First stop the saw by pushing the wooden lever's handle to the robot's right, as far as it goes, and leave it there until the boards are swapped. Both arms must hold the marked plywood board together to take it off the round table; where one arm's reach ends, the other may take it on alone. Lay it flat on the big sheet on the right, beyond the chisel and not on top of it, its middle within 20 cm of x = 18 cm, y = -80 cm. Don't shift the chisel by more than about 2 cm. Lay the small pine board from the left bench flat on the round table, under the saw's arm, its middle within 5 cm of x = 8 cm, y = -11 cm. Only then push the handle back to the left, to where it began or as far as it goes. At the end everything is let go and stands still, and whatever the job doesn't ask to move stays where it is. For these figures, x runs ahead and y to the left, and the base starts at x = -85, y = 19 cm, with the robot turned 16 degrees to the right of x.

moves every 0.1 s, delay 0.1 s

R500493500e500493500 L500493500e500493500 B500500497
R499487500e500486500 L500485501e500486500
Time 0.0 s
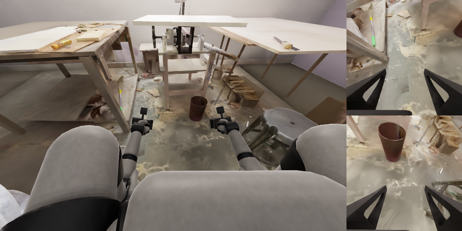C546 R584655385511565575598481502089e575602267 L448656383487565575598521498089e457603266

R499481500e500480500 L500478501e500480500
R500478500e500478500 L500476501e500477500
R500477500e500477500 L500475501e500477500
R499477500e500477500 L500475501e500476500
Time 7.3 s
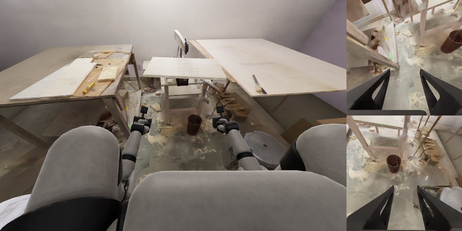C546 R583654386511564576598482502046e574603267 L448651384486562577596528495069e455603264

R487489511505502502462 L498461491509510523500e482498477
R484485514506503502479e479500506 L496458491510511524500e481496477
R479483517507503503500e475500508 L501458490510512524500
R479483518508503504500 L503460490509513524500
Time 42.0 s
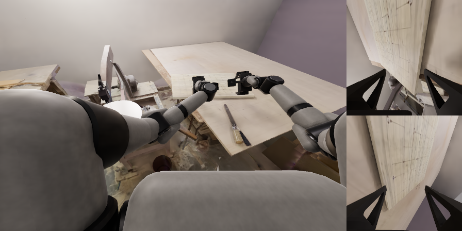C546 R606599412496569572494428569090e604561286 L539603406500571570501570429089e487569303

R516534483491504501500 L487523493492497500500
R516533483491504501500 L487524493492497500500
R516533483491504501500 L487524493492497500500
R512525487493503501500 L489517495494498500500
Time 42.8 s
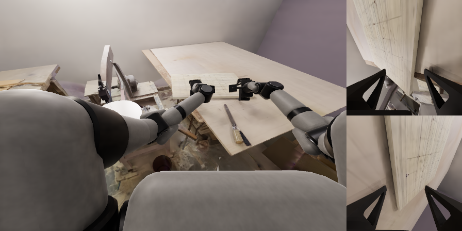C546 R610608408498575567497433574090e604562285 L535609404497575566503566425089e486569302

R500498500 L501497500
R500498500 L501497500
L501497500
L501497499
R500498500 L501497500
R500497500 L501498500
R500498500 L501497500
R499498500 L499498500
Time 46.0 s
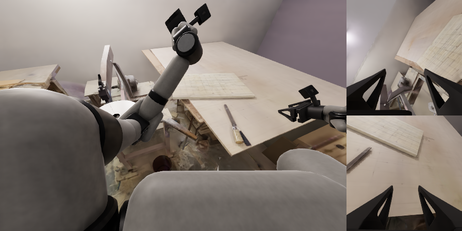C546 R641594349485558580593480532059e610583233 L512525401513522597559577475089e471570303

R516503470499510515500 L501483499503501498500
R512500480500507510500 L501488499
R505499491501503506500 L502492499
R503498496 L502493499
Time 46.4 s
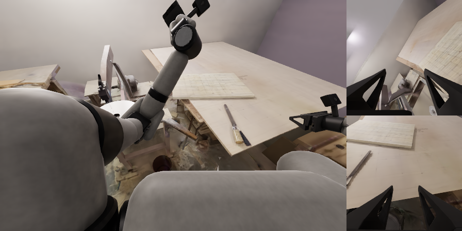C546 R647596339484556581598498520059e606587230 L511521401513519597562575477089e472570304

R501497499 L502493499
R500496500 L502493499
R500496500 L502494499
R501496500 L501495499
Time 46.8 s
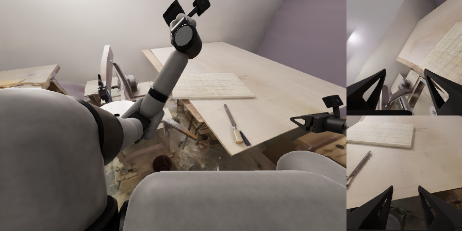C546 R648596338484556582598500519059e605587229 L511520400514518597561576477089e472569304

R501496500 L500496500
R501497499 L500497500
R500497500 L500497500
R500497500 L500498500
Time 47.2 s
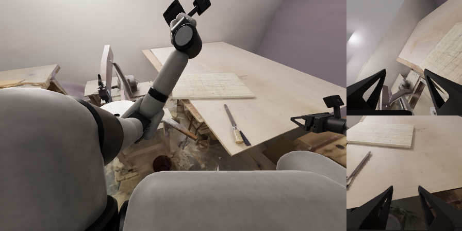C546 R648596338484555582598500519059e605587229 L511519400514518597561576478089e472569304

R500497500 L500498500
R500497500 L500498500
R500497500 L500498500
R500497500 L500498500
R500497500 L500498500
R500498500 L499498500
R500498500 L499498500
R500498500 L500498500
R500498500
R500498500
R500498500 L499498500
R500498500 L500498500
R500498500 L500498500
R500498500 L500498500
R500498500 L500498500
R500498500 L500497500 B500505502
R500498500 L500497500 B498510505
R500498500 L500498500 B497514506
R500497500 L500498500 B496518507
R500497500 L500497500 B496519508
R500498500 L500497500 B496519508
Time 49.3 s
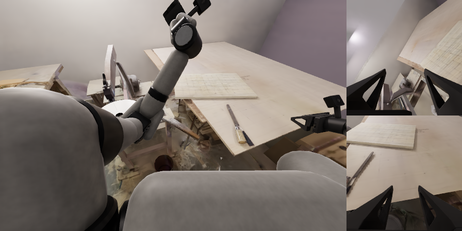C546 R648596338484555582598500519059e605587229 L511519400514518597561576478089e472569304

R500498500 L500498500 B496519508
R500497500 L500498500 B497518507
R500497500 L500498500 B497518507
R500498500 L500498500 B497518507
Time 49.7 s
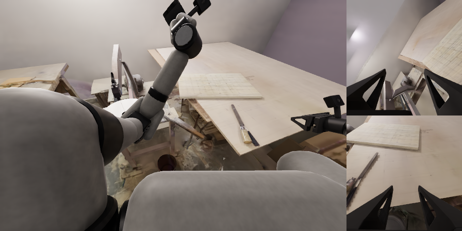C546 R648596338484555582598500519059e605587229 L511519400514518597561576478089e472569304

R500498500 L500498500 B496519507
R500497500 L500498500 B496519508
R500497500 L500497500 B496519507
R500498500 L500497500 B496519507
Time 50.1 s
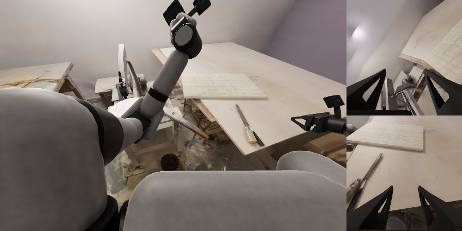C546 R648596338484555582598500519059e605587229 L511519400514518597561576478089e472569304

R500498500 L500498500 B496519508
R500497500 L500498500 B496518508
R500497500 L500497500 B496518508
R500498500 L500497500 B496518507
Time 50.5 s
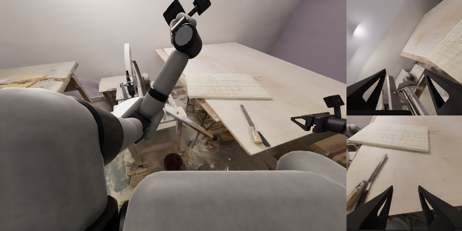C546 R648596338484555582598500519059e605587229 L511519400514518597561576478089e472569304

R500498500 L500498500 B495518507
R500498500 L500498500 B495519507
R500497500 L500498500 B495519507
R500498500 L500498500 B495519508
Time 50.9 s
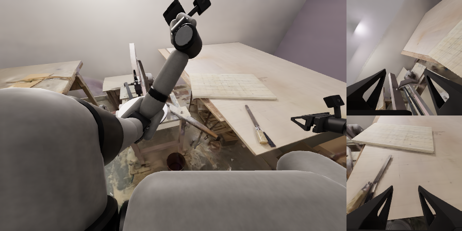C546 R648596338484555582598500519059e605587229 L511519400514518597561576478089e472569304

R500498500 L500498500 B495519508
R500498500 L500497500 B495518508
R500497500 L500497500 B494518507
R500497500 L500498500 B494518507
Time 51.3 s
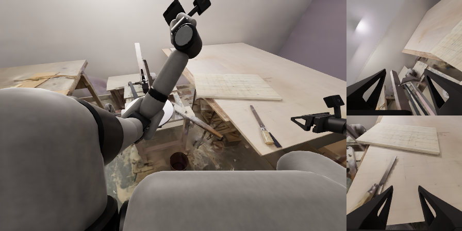C546 R648596338484555582598500519059e605587229 L511519400514518597561576478089e472569304

R500498500 L500498500 B494518507
R500498500 L500497500 B495518507
R500497500 L500497500 B495518508
R500497500 L500498500 B495518508
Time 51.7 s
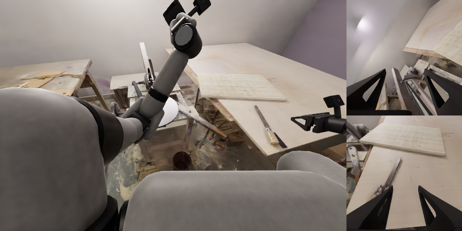C546 R648596338484555582598500519059e605587229 L511519400514518597561576478089e472569304

R500498500 L500498500 B494519507
R500498500 L500497500 B494519507
R500498500 L500497500 B494519507
R500498500 L500498500 B495518508
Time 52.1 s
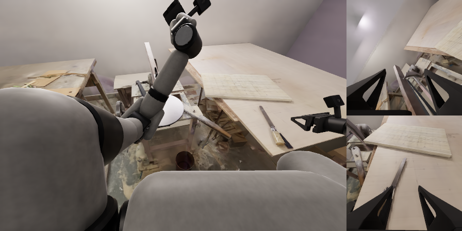C546 R648596338484555582598500519059e605587229 L511519400514518597561576478089e472569304

R500497500 L500498500 B495518508
R500498500 L500498500 B495518508
R500498500 L500497500 B494518507
R500497500 L500497500 B494519507
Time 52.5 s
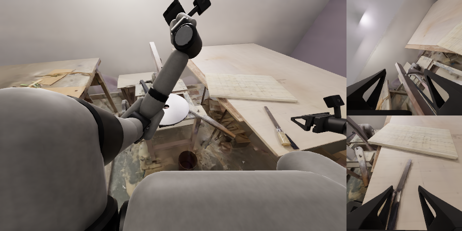C546 R648596338484555582598500519059e605587229 L511519400514518597561576478089e472569304

R500497500 L500497500 B494519507
R500498500 L500498500 B495519508
R500498500 L500498500 B495519508
R500497500 L500498500 B495518507
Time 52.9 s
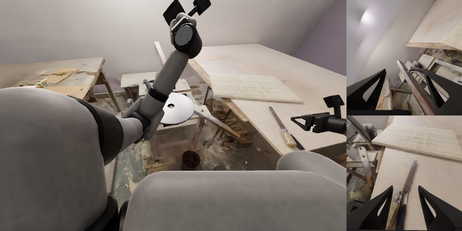C546 R648596338484555582598500519059e605587229 L511519400514518597561576478089e472569304

R500498500 L500498500 B494518507
R500498500 L500498500 B494518507
R500498500 L500498500 B494518507
R500497500 L500497500 B495519508
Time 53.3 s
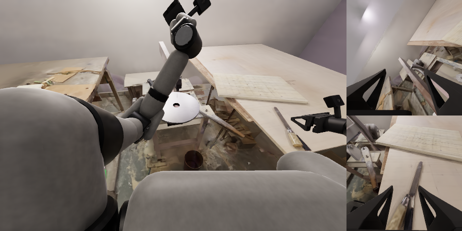C546 R648596338484555582598500519059e605587229 L511519400514518597561576478089e472569304

R500498500 L500497500 B495519508
R500498500 L500498500 B495519508
R501497500 L500498500 B495518508
R500497500 L500497500 B494518507
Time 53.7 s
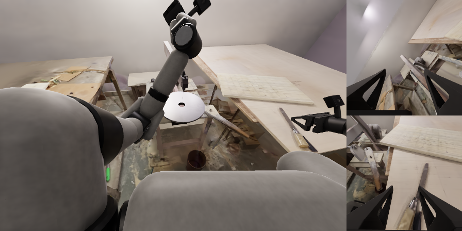C546 R648596338484555582598500519059e605587229 L511519400514518597561576478089e472569304

R500498500 L500497500 B494518507
R500498500 L500498500 B494518507
R500497500 L500498500 B495519507
R500497500 L500498500 B495519508
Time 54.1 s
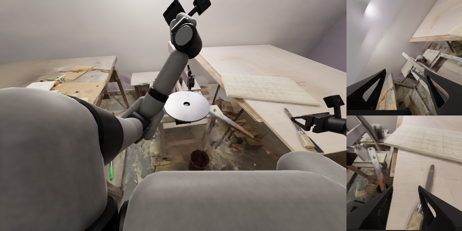C546 R648596338484555582598500519059e605587229 L511519400514518597561576478089e472569304

R500498500 L500497500 B495519508
R500498500 L500498500 B495519508
R500498500 L500498500 B494518507
R500498500 L500497500 B494518507
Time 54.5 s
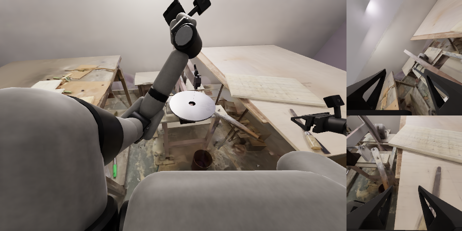C546 R648596338484555582598500519059e605587229 L511519400514518597561576478089e472569304

R500497500 L500497500 B494518507
R500497500 L500498500 B495518507
R500498500 L500498500 B495519508
R500498500 L500498500 B495519508
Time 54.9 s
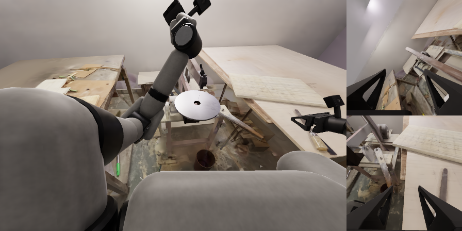C546 R648596338484555582598500519059e605587229 L511519400514518597561576478089e472569304

R500498500 L500497500 B495519508
R500497500 L500497500 B495519507
R500497500 L500498500 B495518507
R500498500 L500498500 B494518507
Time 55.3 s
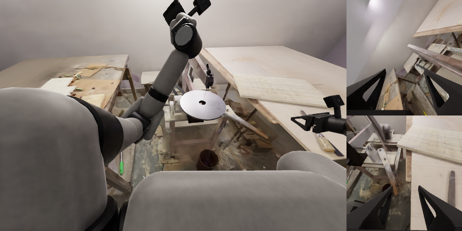C546 R648596338484555582598500519059e605587229 L511519400514518597561576478089e472569304

R500498500 L500498500 B494518507
R500498500 L500497500 B494519508
R500498500 L500497500 B495519508
R500497500 L500498500 B495519508
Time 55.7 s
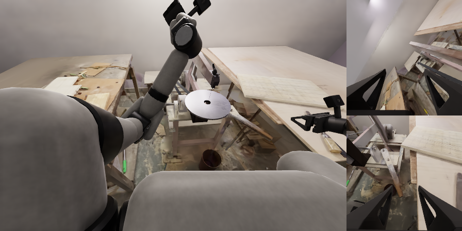C546 R648596338484555582598500519059e605587229 L511519400514518597561576478089e472569304

R500497500 L500498500 B495519507
R500498500 L500498500 B496514505
R500497500 L500497500 B497509503
R500497500 L500497500
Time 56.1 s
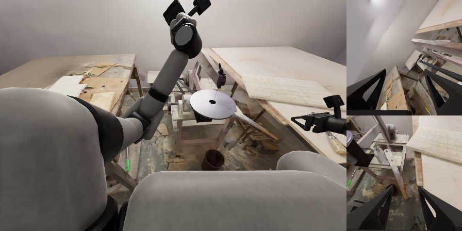C546 R648596338484555582598500519059e606587229 L511519400514518597561576478089e472569304

R500498500 L500498500
R500498500 L500498500
R500498500 L500498500
R500498500 L498500502e500498500
R500497500 L492505507499499501500e497500499
R500497500 L482513514497499503500e492502497
